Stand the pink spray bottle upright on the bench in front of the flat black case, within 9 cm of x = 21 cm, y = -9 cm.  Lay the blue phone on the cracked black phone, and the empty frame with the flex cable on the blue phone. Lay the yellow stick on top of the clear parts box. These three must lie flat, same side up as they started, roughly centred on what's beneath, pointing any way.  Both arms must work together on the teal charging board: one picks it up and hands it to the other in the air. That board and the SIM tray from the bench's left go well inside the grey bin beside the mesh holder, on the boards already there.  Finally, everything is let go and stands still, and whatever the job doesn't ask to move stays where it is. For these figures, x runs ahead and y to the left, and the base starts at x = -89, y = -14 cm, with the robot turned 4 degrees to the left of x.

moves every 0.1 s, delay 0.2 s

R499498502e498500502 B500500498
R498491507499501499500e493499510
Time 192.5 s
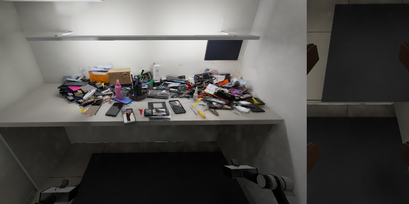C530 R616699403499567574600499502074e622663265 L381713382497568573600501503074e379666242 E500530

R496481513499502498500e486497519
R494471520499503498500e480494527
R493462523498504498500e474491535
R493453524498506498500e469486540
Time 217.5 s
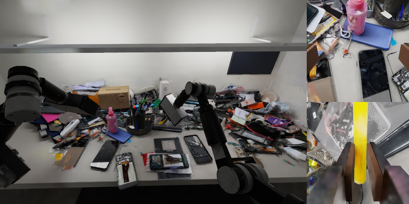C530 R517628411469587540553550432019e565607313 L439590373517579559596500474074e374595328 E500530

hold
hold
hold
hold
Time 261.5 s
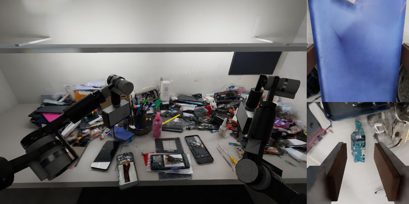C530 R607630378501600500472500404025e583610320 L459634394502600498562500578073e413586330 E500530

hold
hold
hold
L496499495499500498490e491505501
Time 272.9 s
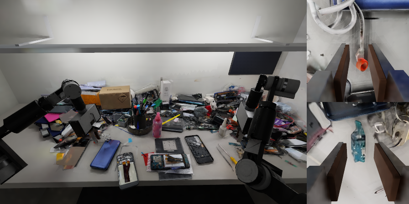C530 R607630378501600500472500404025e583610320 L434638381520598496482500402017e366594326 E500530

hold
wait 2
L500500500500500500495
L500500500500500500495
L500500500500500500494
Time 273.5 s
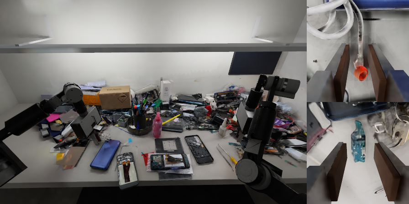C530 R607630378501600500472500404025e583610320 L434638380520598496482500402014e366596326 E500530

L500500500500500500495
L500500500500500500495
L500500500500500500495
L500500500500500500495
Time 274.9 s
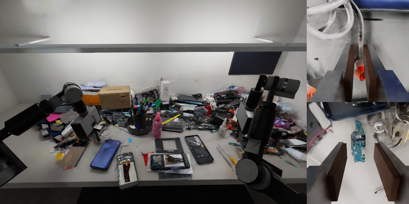C530 R607630378501600500472500404025e583610320 L434637382519598498495499400008e367595326 E500530

L502497502500494501500e503499501
hold
hold
hold
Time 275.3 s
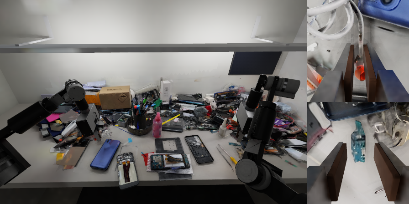C530 R607630378501600500472500404025e583610320 L435635383517599501510499400008e369595327 E500530

hold
L501500501500496501500e502500501
L501502504498488503500e509497503
L502504507496480505500e516495505
L503504508496476507500e520494506
L502502506497479506500e519494505
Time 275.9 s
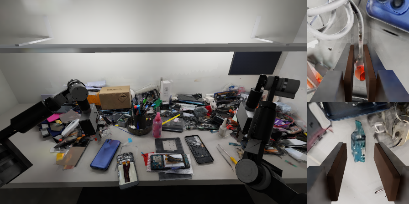C530 R607630378501600500472500404025e583610320 L435636385512599500529497404008e372594328 E500530

L502501504499487504500e511496503
L501500502500495502500e505498501
hold
hold
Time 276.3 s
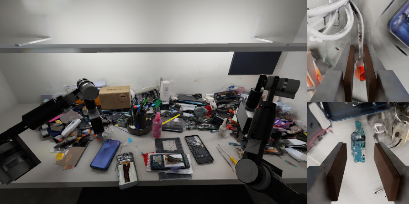C530 R607630378501600500472500404025e583610320 L436637387505600500549497413008e378592329 E500530

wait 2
L501501501499497501500e503499501
L502503504498488503500e511495503
L502503507497479505500e518491504
L502503508496476506500e523488505
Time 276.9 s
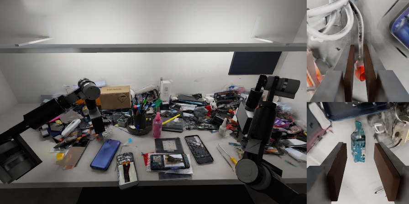C530 R607630378501600500472500404025e583610320 L436638388503600498557497418008e381590330 E500530

L503502506497479506500e521489504
L502501503499487505500e514493502
L501500501500496502500e505497501
hold
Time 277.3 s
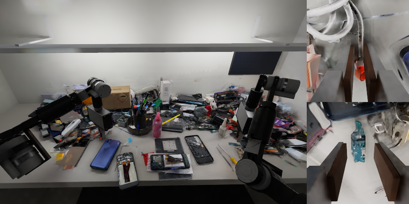C530 R607630378501600500472500404025e583610320 L437639390496600494579500439008e388587332 E500530

hold
hold
hold
L500500500500500500514
L500500500500500500512
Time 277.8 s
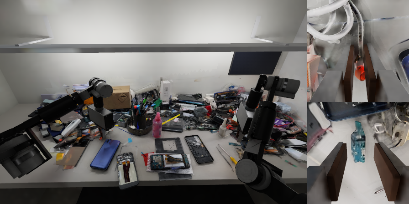C530 R607630378501600500472500404025e583610320 L437639390495600494579500439008e389586332 E500530

hold
hold
hold
hold
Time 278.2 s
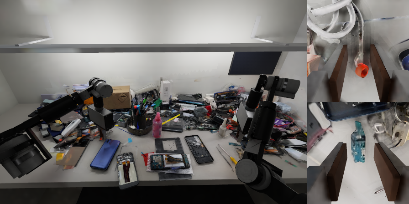C530 R607630378501600500472500404025e583610320 L437639390495600494579500439020e389585332 E500530

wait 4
L499490499e498494501
L497470497e496482503
L497467497e496481503
L499485499e498491501
L500498500
hold
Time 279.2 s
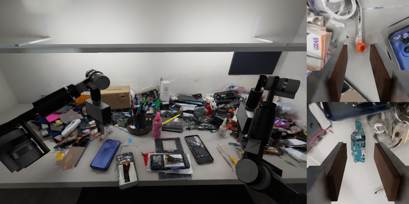C530 R607630378501600500472500404025e583610320 L436629389495600494579500439020e388581333 E500530

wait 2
L504500496e502502500
L515501486499498501500e507508499
L527503473499495502500e515514499
L535503464500494502500e518519497
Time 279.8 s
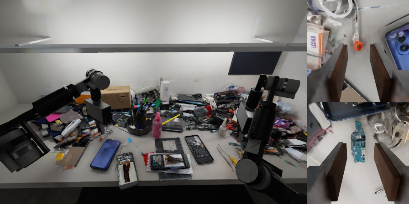C530 R607630378501600500472500404025e583610320 L439629386495600493580500441020e390583332 E500530

L537502460500493502500e521521496
L535500459500493501500e522521495
L529498462501494501500e520520494
L521498470501495501500e516515495
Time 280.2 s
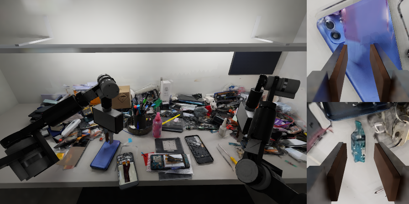C530 R607630378501600500472500404025e583610320 L454629369492599493587503450020e397590331 E500530

L513499482501497500500e509509497
L505500494e503504499
hold
hold
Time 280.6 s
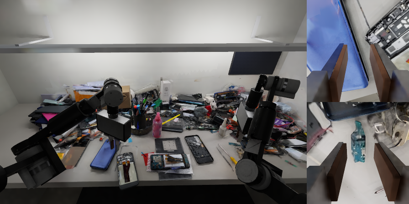C530 R607630378501600500472500404025e583610320 L460628361492599494589504455020e403595330 E500530

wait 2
L501501499500499500500e502503499
L505503496502496501500e507508497
L510504492505491502500e513513495
L513505489506487502500e519519492
L516505486507485501500e523523489
